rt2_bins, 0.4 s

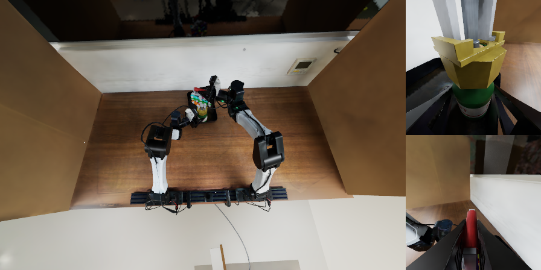R 506 24 312, 41 91 -3, 91 -41 0, 18. L 500 34 70, 49 -85 -18, -87 -50 -1, 66. Camera 28 26 910, 37 0 -93, -4 -100 -1

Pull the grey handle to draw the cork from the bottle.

0 127 128 127 129 127 72 255 128 128 128 128 128 128 189
